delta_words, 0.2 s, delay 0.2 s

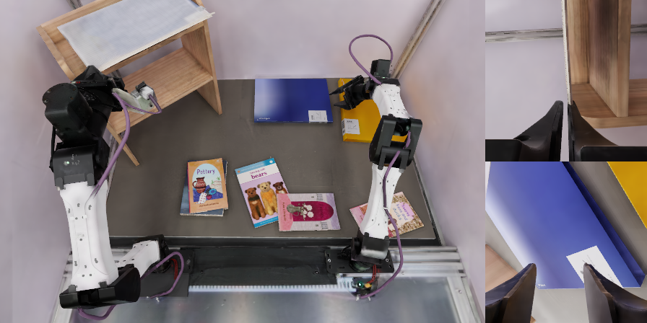R 325 876 757, -36 73 58, 43 68 -60, 40. L -351 456 492, 0 7 100, 1 100 -7, 3. Camera 954, -4 87 48, 100 4 0

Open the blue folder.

R right 4 down 3 tipnear 1 ccw 2 tipleft 2 close 1 L left 11 up 7 near 4 tipaway 3 ccw 1 close 3
